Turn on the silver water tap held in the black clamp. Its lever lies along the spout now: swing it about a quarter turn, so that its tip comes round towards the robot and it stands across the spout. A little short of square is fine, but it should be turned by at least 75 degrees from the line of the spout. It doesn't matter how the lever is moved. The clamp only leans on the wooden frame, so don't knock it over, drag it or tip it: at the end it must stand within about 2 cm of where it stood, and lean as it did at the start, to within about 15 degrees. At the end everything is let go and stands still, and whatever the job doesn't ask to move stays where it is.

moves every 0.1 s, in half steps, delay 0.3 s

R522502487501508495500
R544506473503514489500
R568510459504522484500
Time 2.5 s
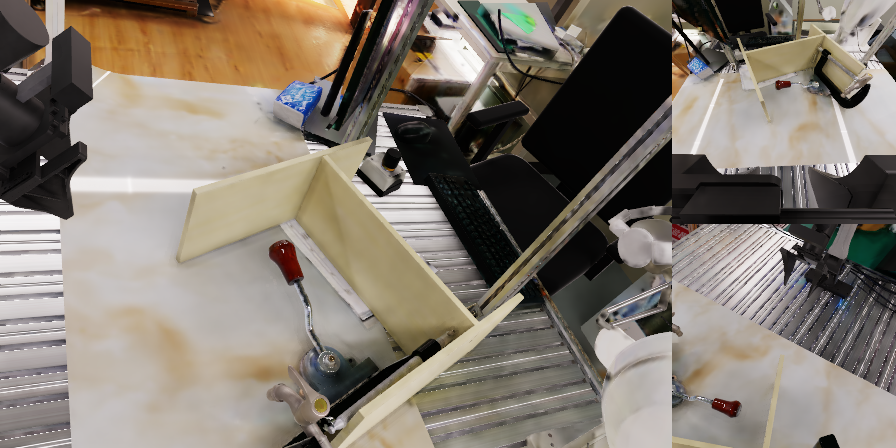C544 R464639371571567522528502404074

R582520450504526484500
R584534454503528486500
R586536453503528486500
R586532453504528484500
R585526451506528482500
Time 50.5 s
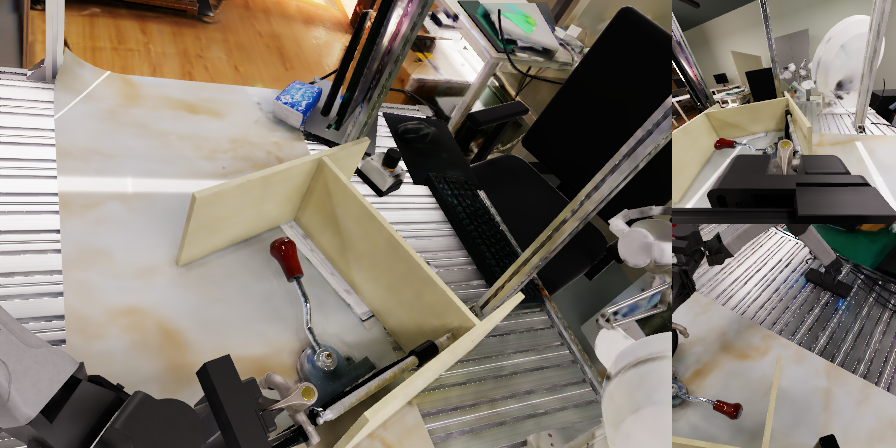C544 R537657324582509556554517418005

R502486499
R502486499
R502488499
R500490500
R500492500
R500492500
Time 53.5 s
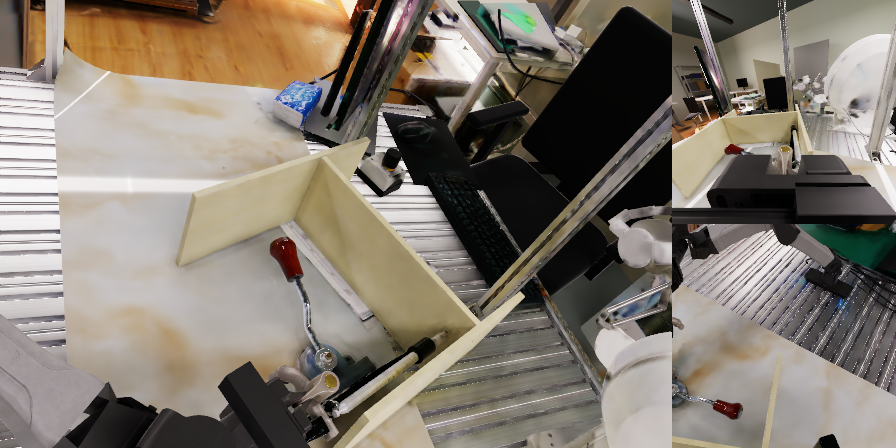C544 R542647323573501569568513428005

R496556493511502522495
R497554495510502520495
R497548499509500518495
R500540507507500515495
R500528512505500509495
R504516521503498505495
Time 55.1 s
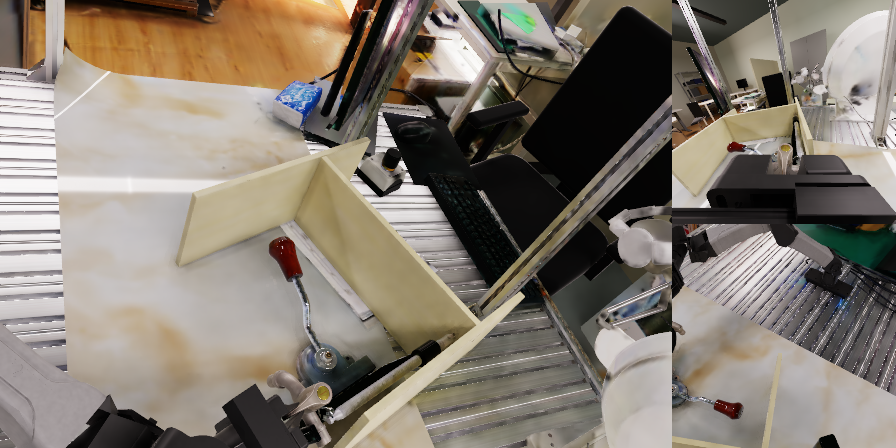C544 R542653322573504569566523429005

R499500491
R499498491
R499498491
R499498491
R500498493
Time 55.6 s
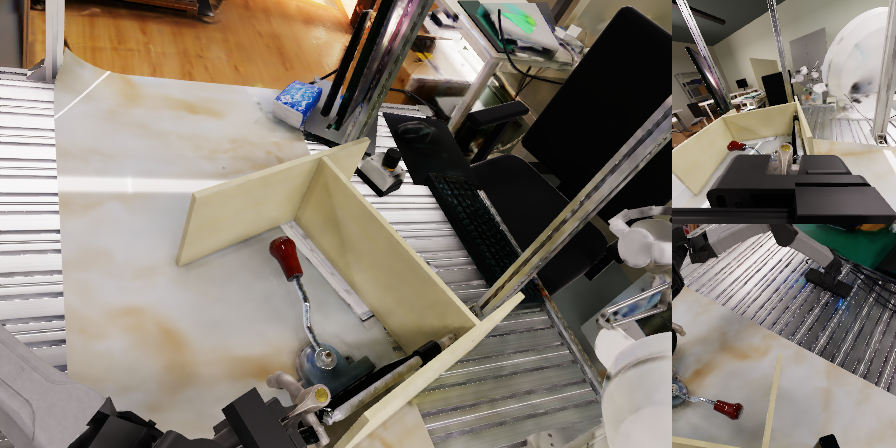C544 R541654322573504569566524429005

R500496493
R500494496
R501492497
R499492498
R499492498
R498498501497500495495
R495502503494500494495
R494506509493500492495
R490504515490500492495
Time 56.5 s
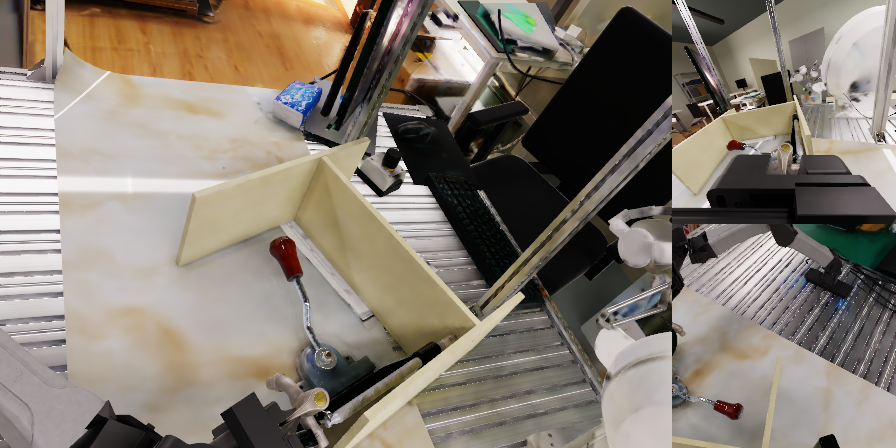C544 R541655321573504568566524428005

R487506522489498493495
R486512523487500494494
R486516523486500492494
R486518523486500492494
R487520522487502494494
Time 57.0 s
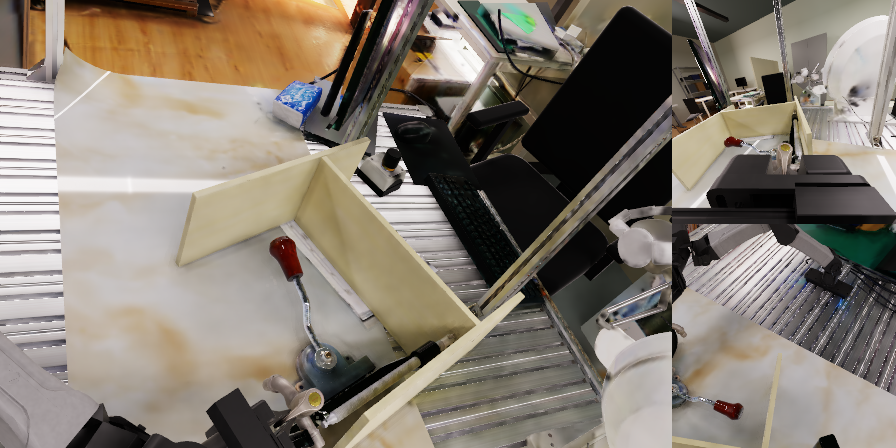C544 R540656322573503568567517428006

R488520519486502497494
R489520516487504498494
R490520511488504500494
R490518506490506499494
R491518501491506501494
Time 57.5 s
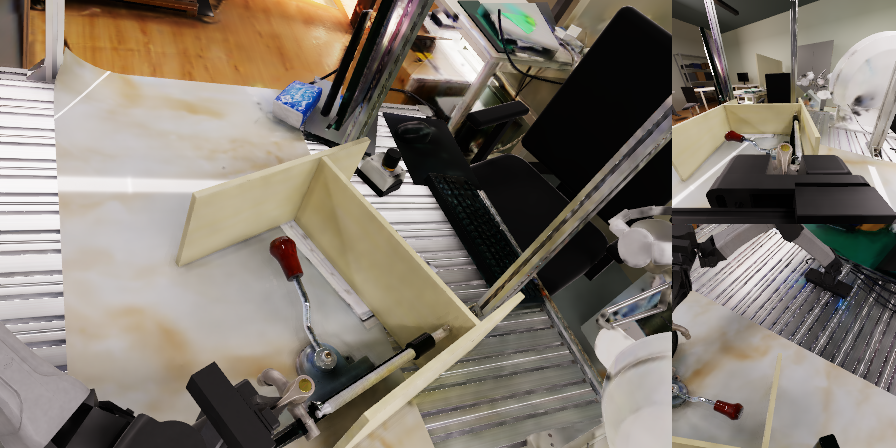C544 R538656325572502569569504428006

R491516496491506501494
R492516491492506502494
R490516487495508503494
R489516486496508505494
R491516485497508507494
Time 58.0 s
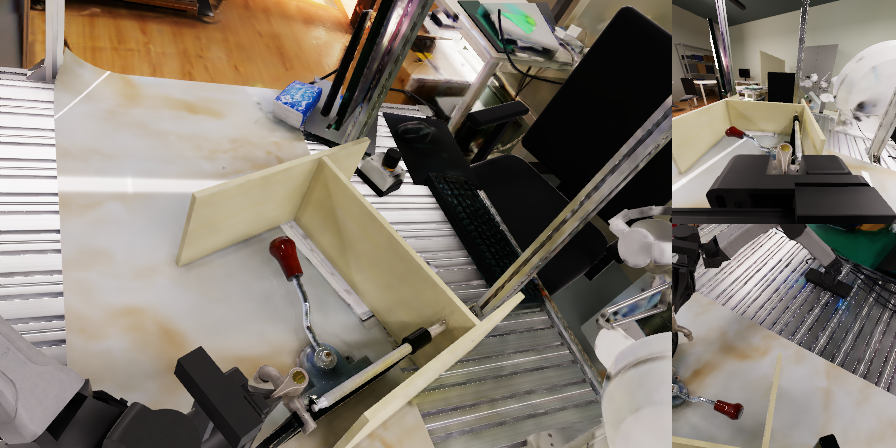C544 R536656327571502570570497429006

R493514488498508508494
R493516488498508508494
R494514487501508509494
R494516487501508509494
R494514487502508511494
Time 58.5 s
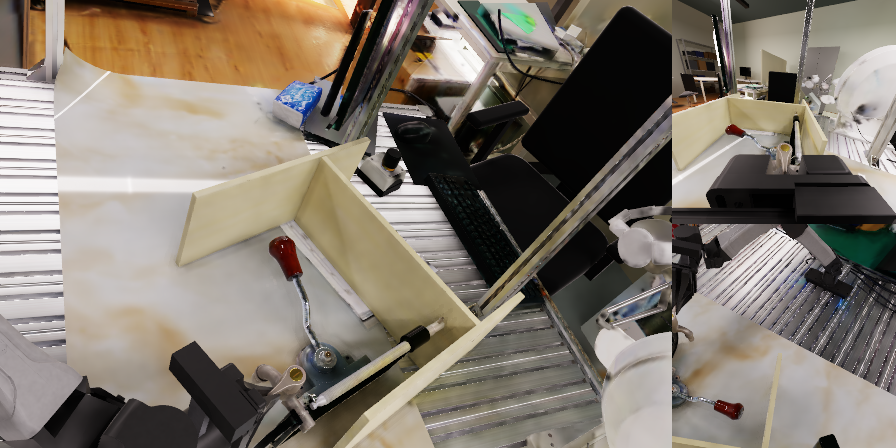C544 R536657327571502571571493429006

R496514489502506511494
R497514488503506510494
R497514488503504510494
R497514488503504510494
R497512488504504507494
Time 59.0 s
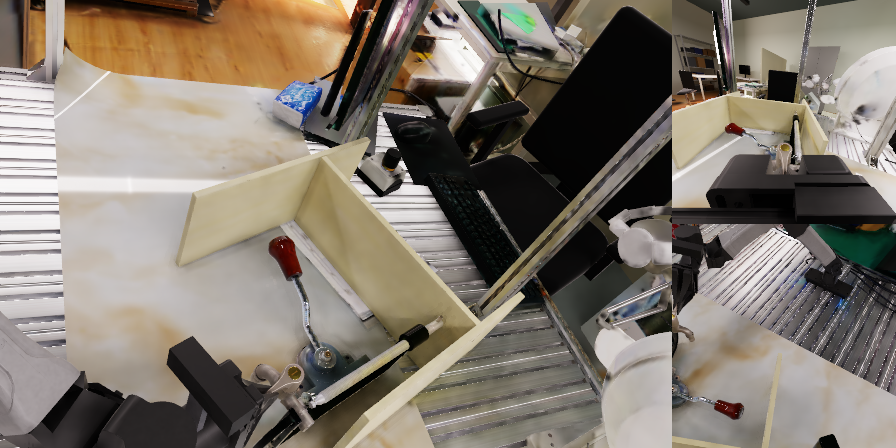C544 R535657328571503570570492429006

R498512489504502507494
R498512489503502505494
R497512490503502505494
R498512492503502505494
R498512492503502505494
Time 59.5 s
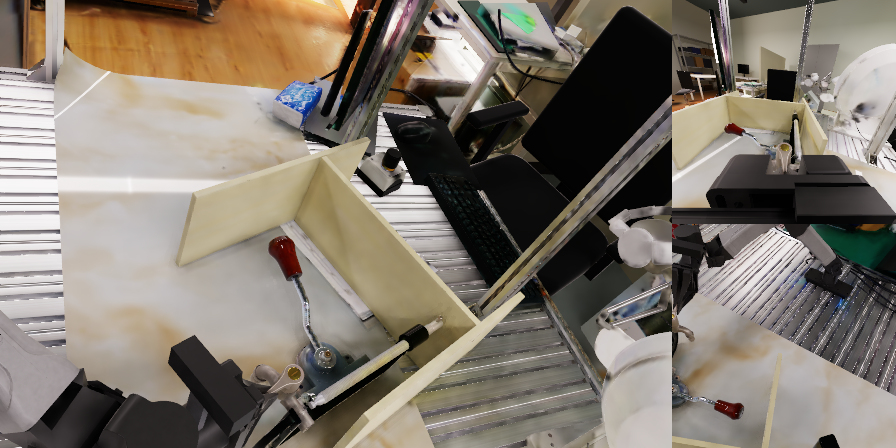C544 R535657327572504569570493428006

R498512492503502505494
R498512492
R498512492
R499512494
R499510494
R500512496
R501510497
R499510498
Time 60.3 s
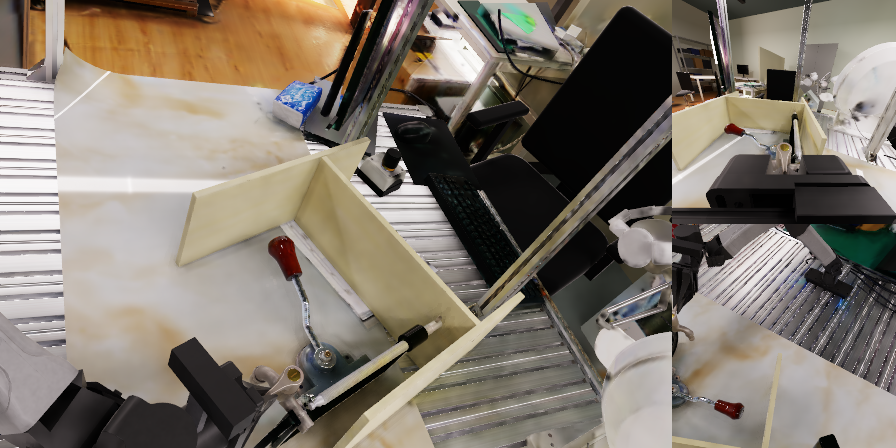C544 R535657327572504569569494428006

R499510498
R499510498
R499510498
R499510498
R499510498
R499510498
R499510498
R499510498
R503510501
R507510503
R510510505
R513510506
R516510507
R519510507
R521510508
R524510509
R525510511
R525510515
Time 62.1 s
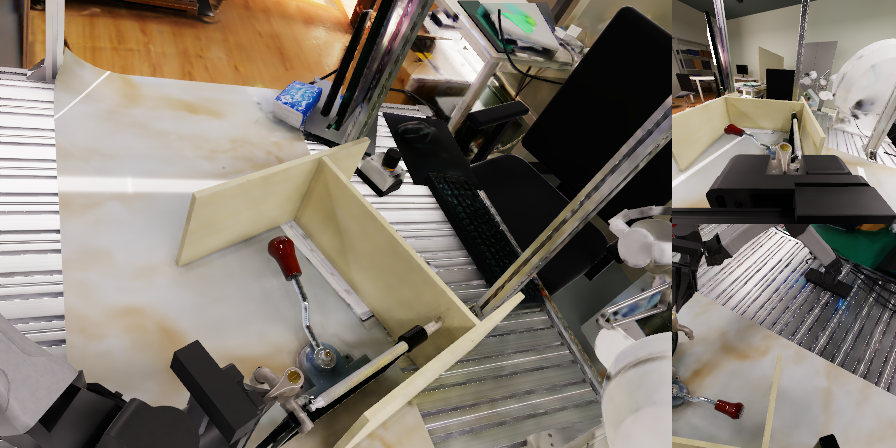C544 R535657326572505569569496428006

R522510517
R520510521
R518512522
R520512521
R520512521
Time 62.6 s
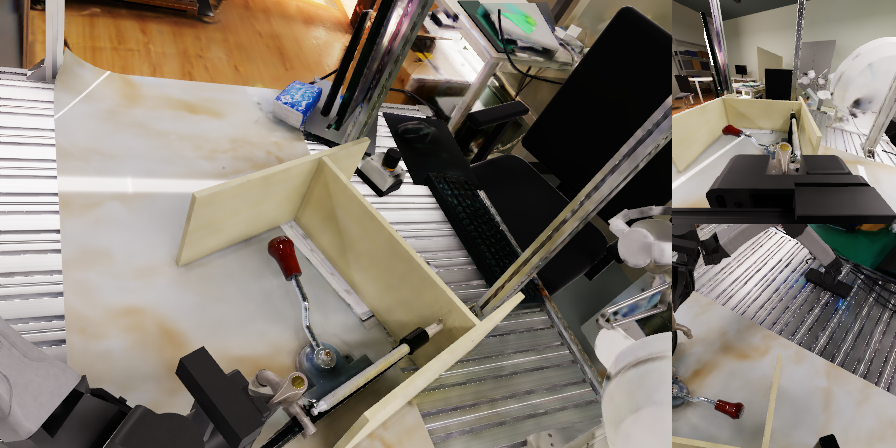C544 R536656325573505568569498427006

R518512522
R514512524
R509512523
R505512523
R501512525
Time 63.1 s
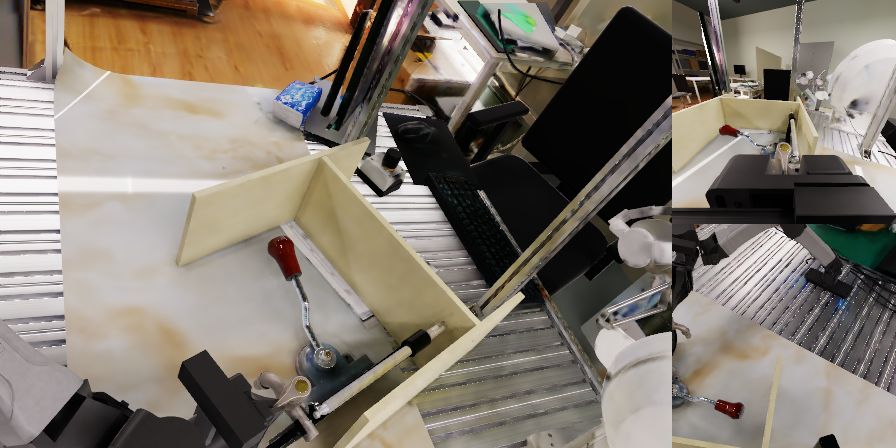C544 R537656324574505567567496426006

R499512526501494502494
R499512526499494503494
R499512526500492504494
R498512527502492503494
R497512525502494503494
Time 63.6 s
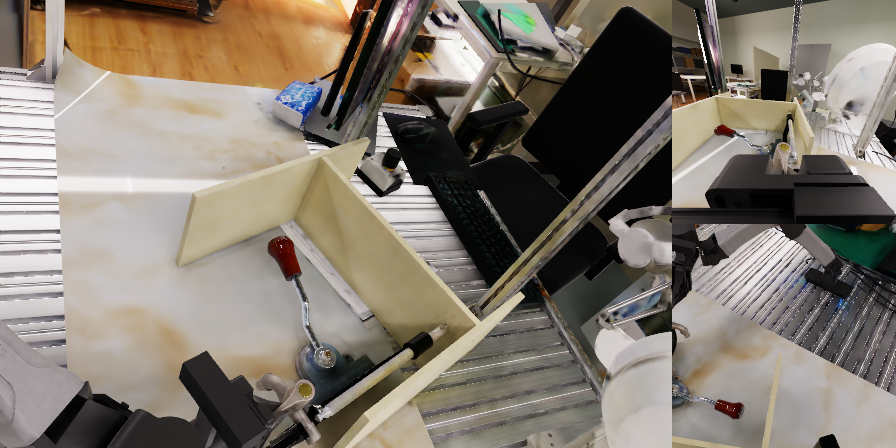C544 R538656323575504566566494425006

R498512527503492505494
R497512525503492505494
R495512519507492508494
R494512513510494513494
R491512508514492515494
R488512503518492517494
R485512502518492517494
R481512500519492519494
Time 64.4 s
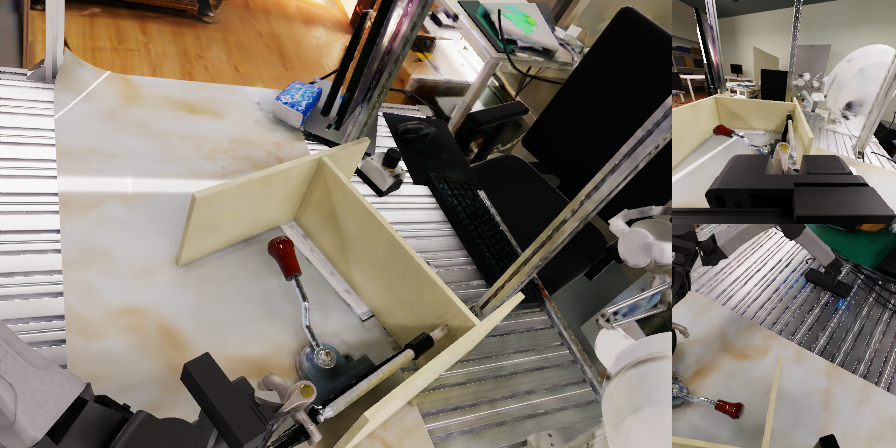C544 R539656322575504566566494425006

R476512498521492523494
R474512495521492523494
R470512490523492523494
R470512490520494521494
R472512492516496518494
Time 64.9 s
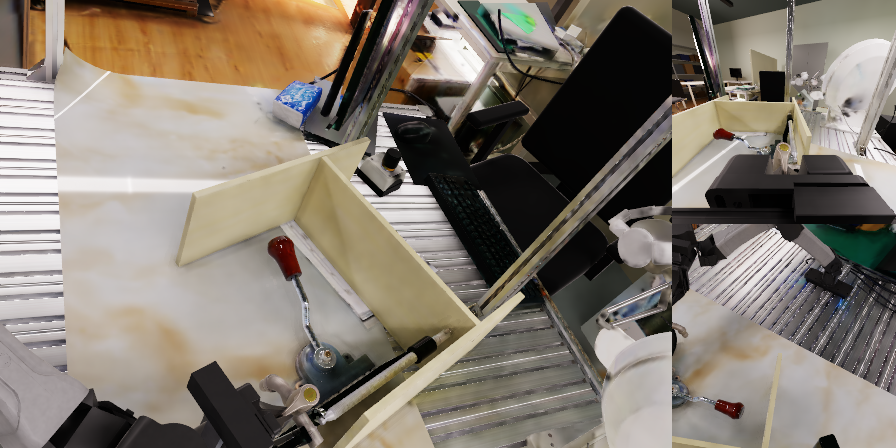C544 R540656322576503565565500424006

R473512493512500516494
R473512493511502514494
R474512492509506515494
R473512490510508517494
R473512490511510519494
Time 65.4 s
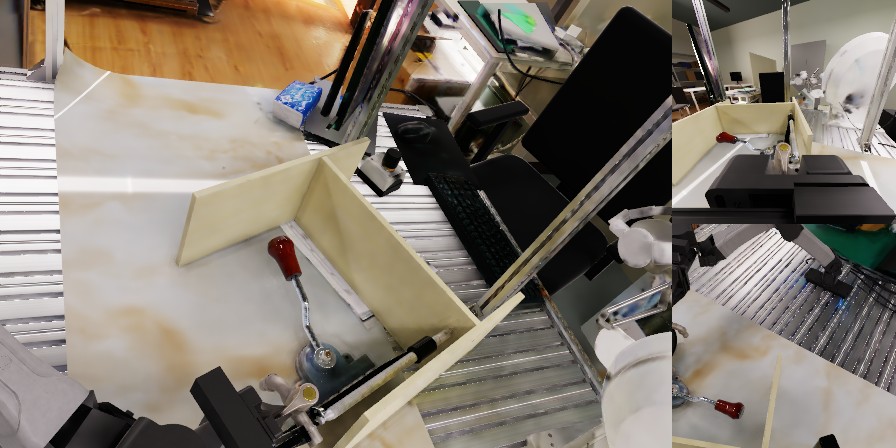C544 R539656322576503565565505424006

R475512489511512519494
R475514489511508519494
R475514489510506517494
R474514488510504517494
R474514488510502517494
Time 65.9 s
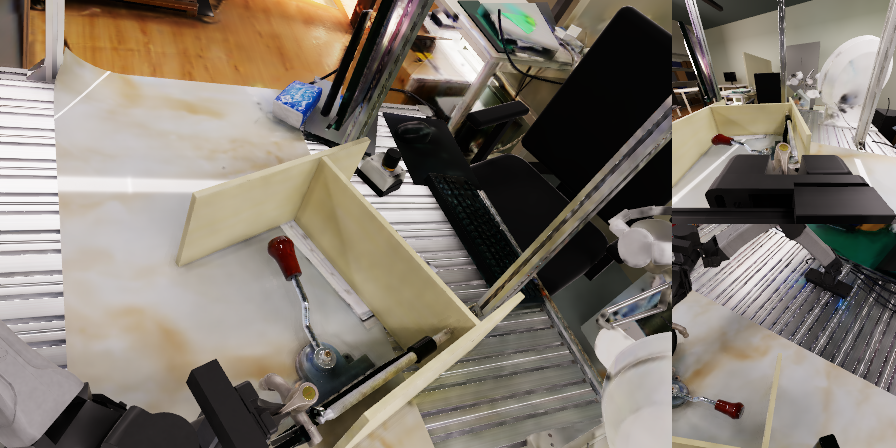C544 R539656323579502561561505421006

R474514488510502517494
R478514490510500517494
R479514489509500515494
R482512485508500514494
R483512484506500513494
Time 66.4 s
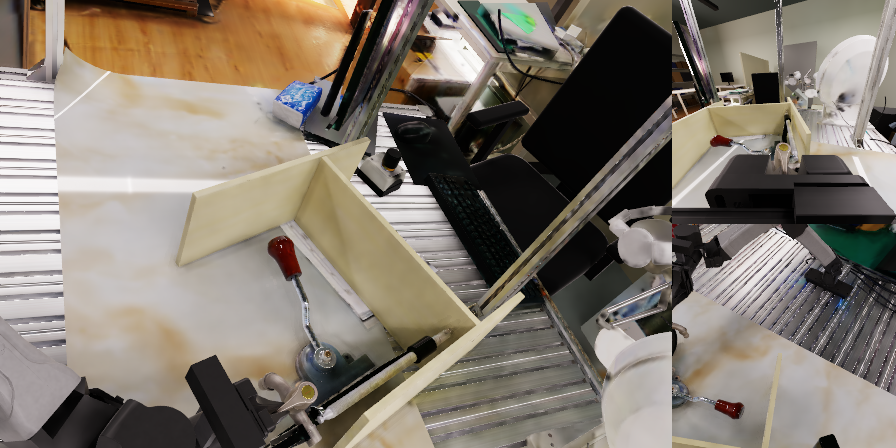C544 R539656323580503560559507420006

R483512484504500511494
R486512485503500510494
R489512481504502507494
R490510480503502505494
R492510479503504505494
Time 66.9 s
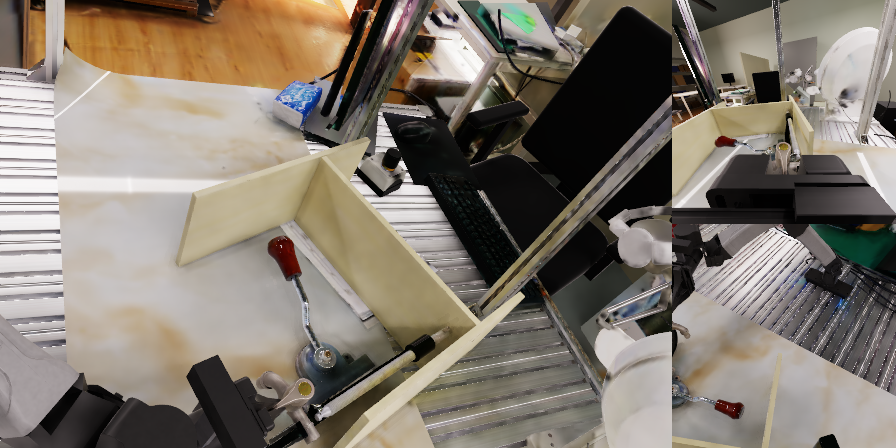C544 R537656324580505560560511421006

R492510479
R492510479
R494510478
R494510478
R494510478
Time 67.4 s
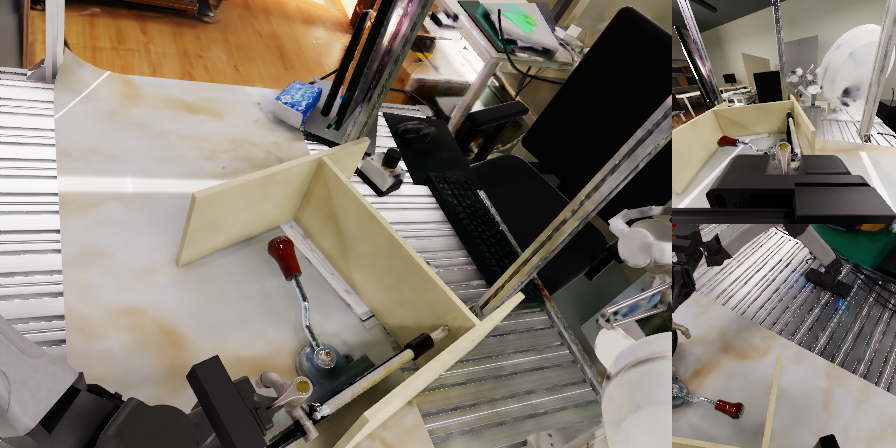C544 R537656325579505561560512421006

R496506486499502503494
R498504492
R501498497501500502494
R502494503501498502494
R502488508
R503482510501494502494
R504478511500494500494
R505474516499492498494
R505472516500490496494
R506470517499490494494
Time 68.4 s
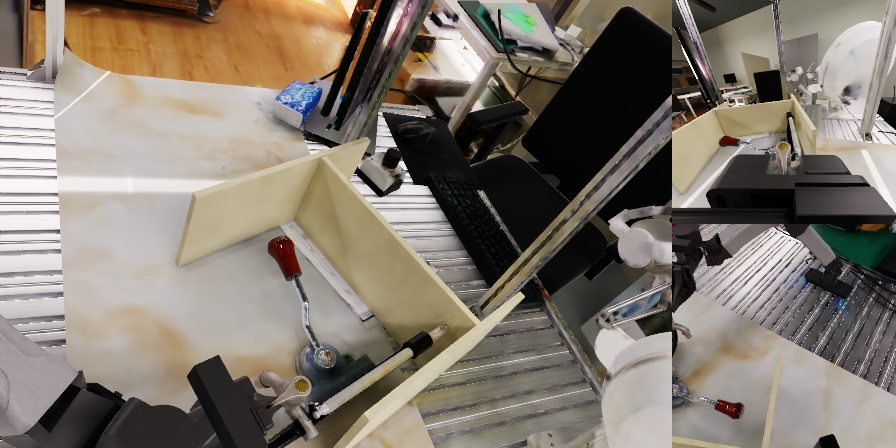C544 R536656325579506561560514421006

R508470516497490490494
R509470515496492489494
R510470513494492487494
R512470512496494486494
R512468512496494486494
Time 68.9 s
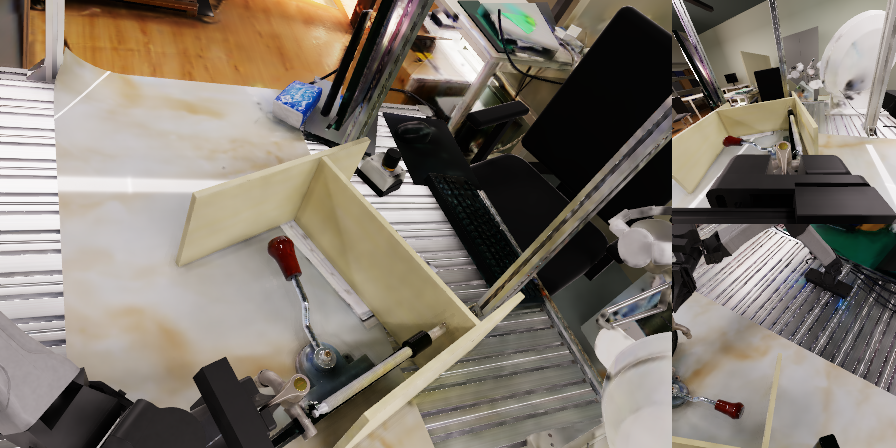C544 R536657325578508563560519423006

R512470512496494486494
R512470512494494487494
R512470512494494487494
R510470508494496487494
R509470506494498487494
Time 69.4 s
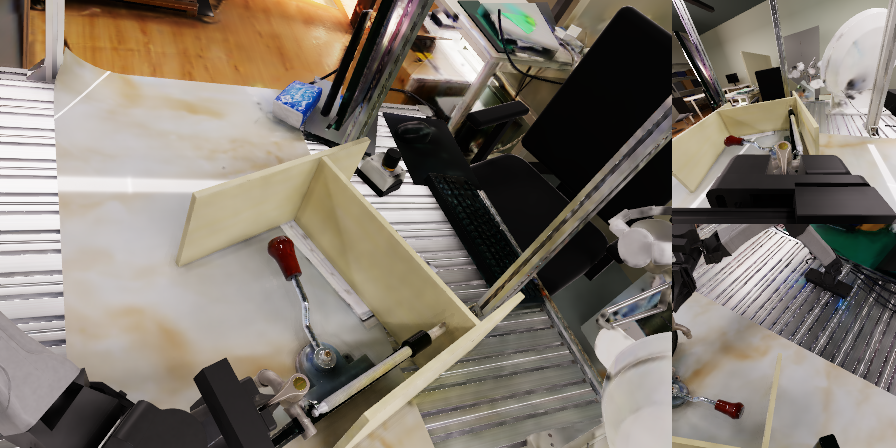C544 R536657325577508563561519423006

R507472508494498487494
R507472508494498487494
R506472506494498487494
R506472506494498487494
R506474506496498489494
R506474506496498489494
R506474506496498489494
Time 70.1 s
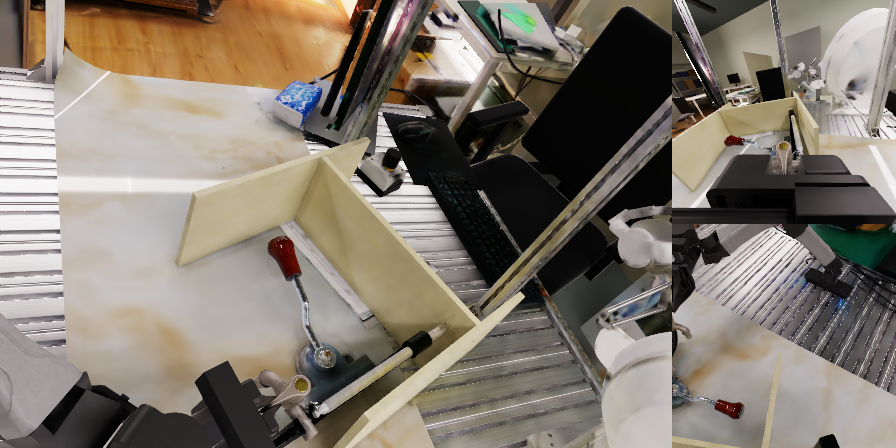C544 R536656325576508564562519424006

R504476507497498490494
R503476505498498492494
R503476505498500492494
R502478503498500492494
R502478503498500492494
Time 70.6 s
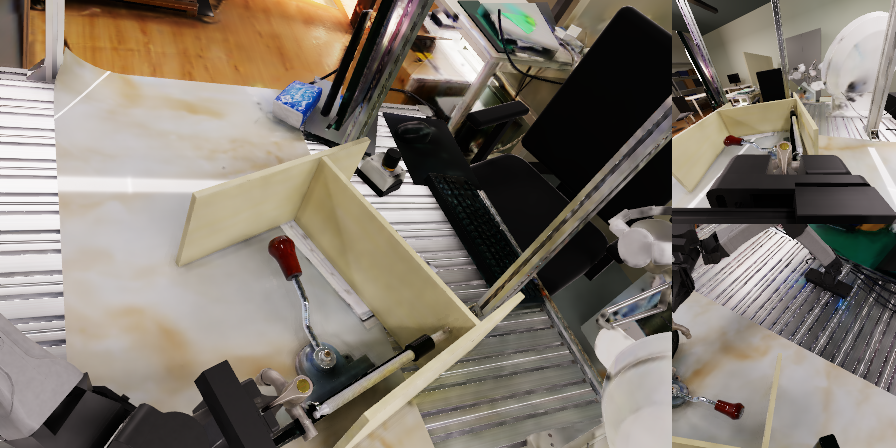C544 R536656325577507564562518424006

R501480502497500495494
R500482500
R499484498
R499484498
R499484498
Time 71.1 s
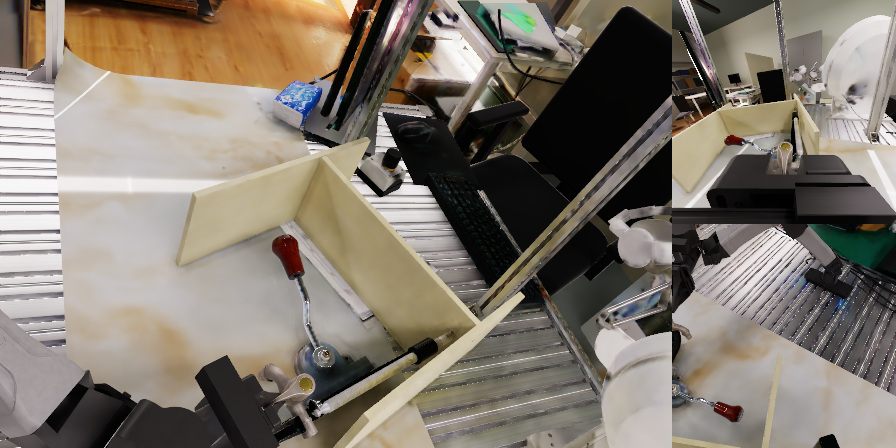C544 R537656326576506564563516424005

R499486498
R500486500
R500486500
R500486500
R500486500
R499486498
R500486500
R500488500
R498488501
R497488499
R497488499
R497490499
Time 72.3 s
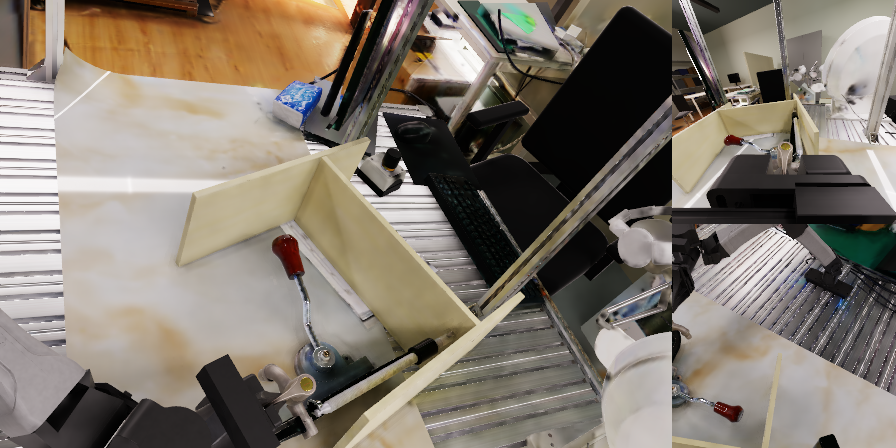C544 R537655326577506564563515424005

R497490499
R497490499
R497490499
R498492497501496497495
R499492494501494497495
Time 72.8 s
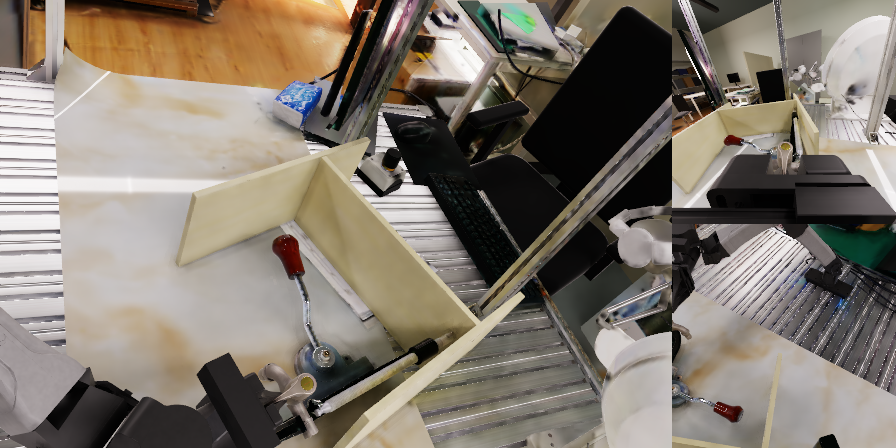C544 R537655326577507564562516423005

R500492493500490496495
R501492490500486496495
R501496486500482493495
R501508478500482493495
R501526478500480496494
R504544472500482500494
R504554467501486502494
R503556466501490502494
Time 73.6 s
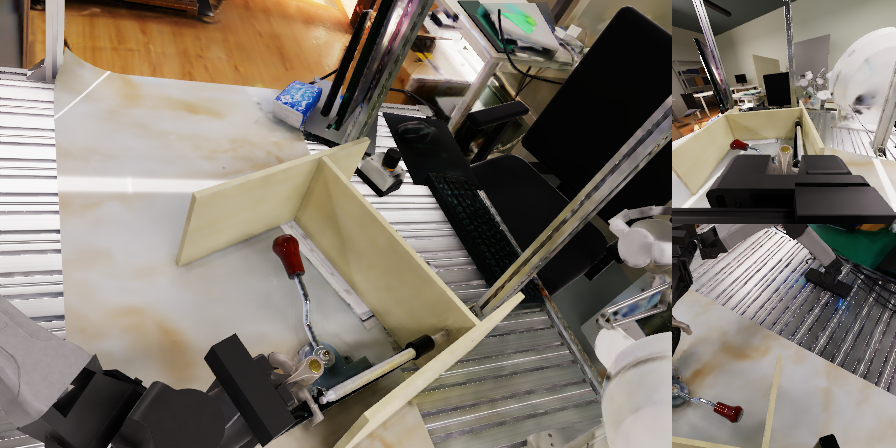C544 R538648328572504569568512428006

R499556468501494502494
R500556469502496503494
R500554469
R500554469
R501554471
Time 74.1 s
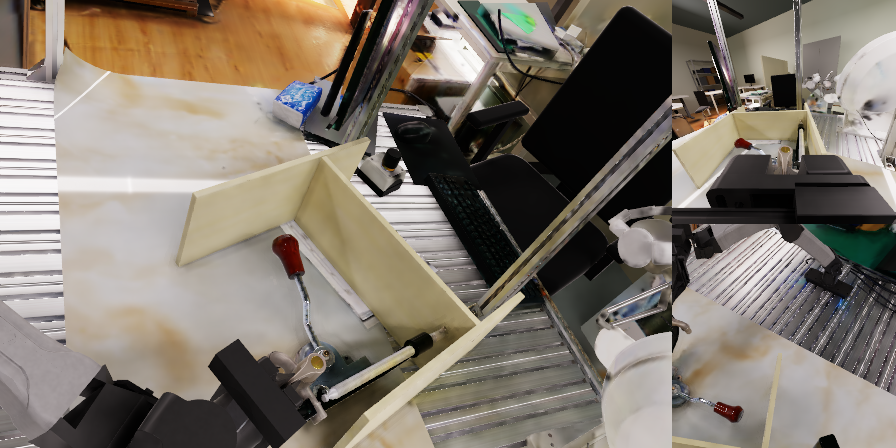C544 R539647328568503573573510432006

R501548478501500506494
R504538491502500508494
R504524507501500506494
R504512511
R505510516
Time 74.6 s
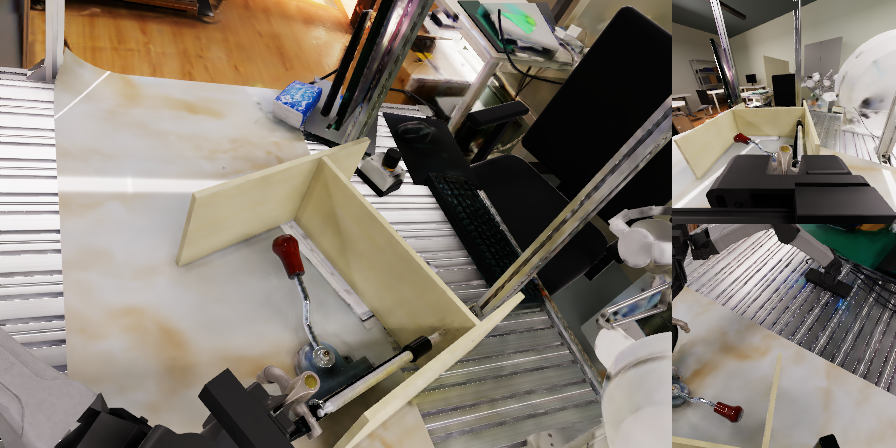C544 R538651322567502574574509433006

R504510514
R504508514
R504508514
R503508512503500505494
R502508511
R500506507
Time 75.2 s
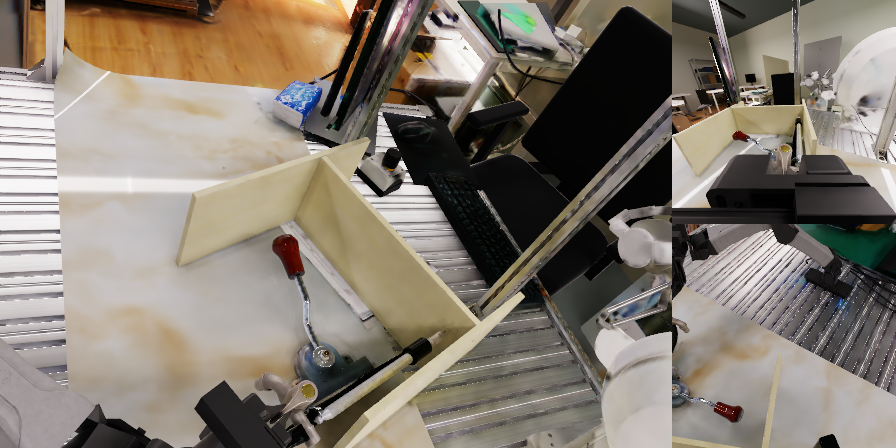C544 R538653321567502574574509433006

R499506503
R497506499
R497504499
R497504499
R497504499
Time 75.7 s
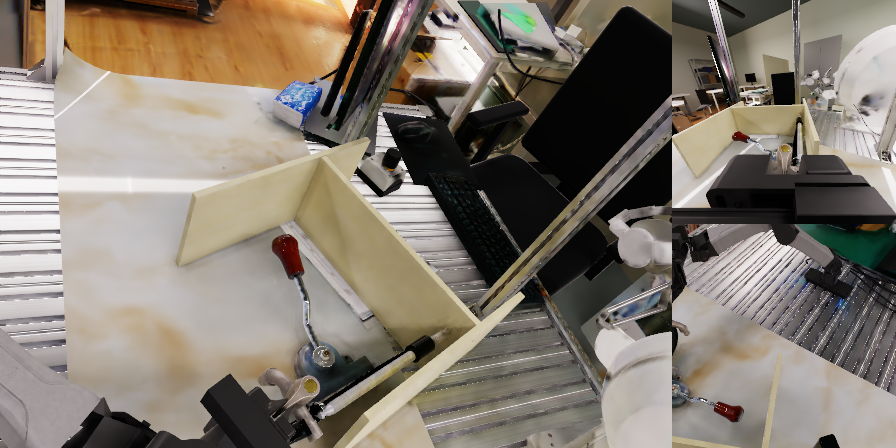C544 R539653323567503574574510433006

R497504499
R497504499
R497504499
R497504499
R497504499
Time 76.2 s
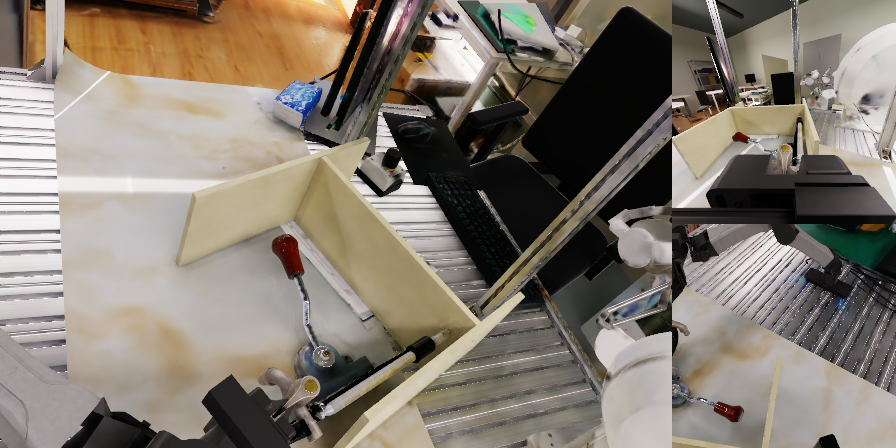C544 R539653323567503574573511433006

R501506497502500503494
R502508496505500504494
R506510494507500508494
R509510492510500508494
R512508488510500508494
R512504488510500508494
R511498487508500505494
R511494487508500505494
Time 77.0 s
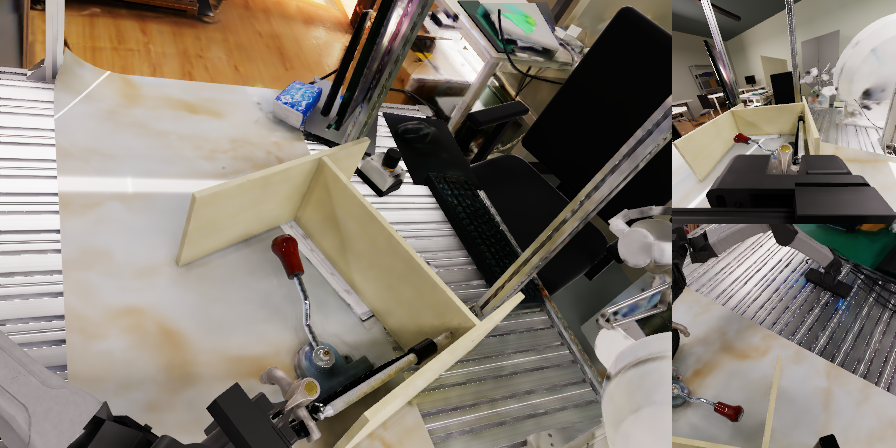C544 R539654323567503574573517434006

R508492486508500505494
R508494486507500503494
R508494486
R508494486504502502494
R509494483
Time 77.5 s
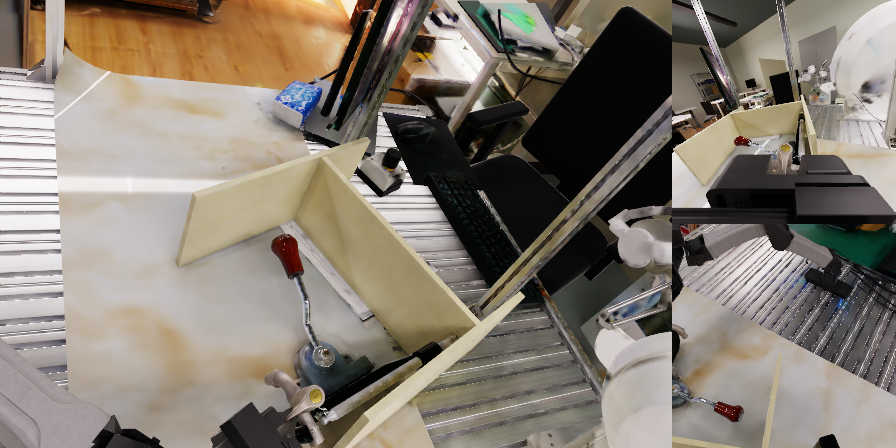C544 R541655322567502574572524435006

R509494483
R507494484
R505494485
R505492485
R505494485
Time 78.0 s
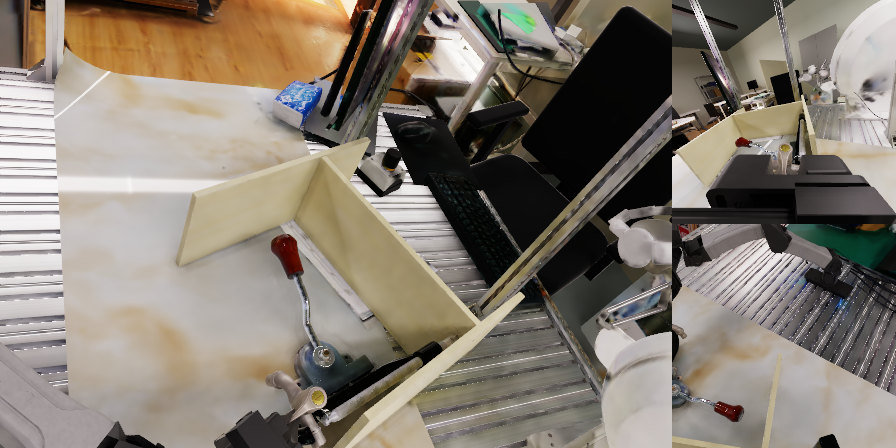C544 R541655322566501575572527436006

R505494485
R505494485
R503494486
R503494489
R501494490
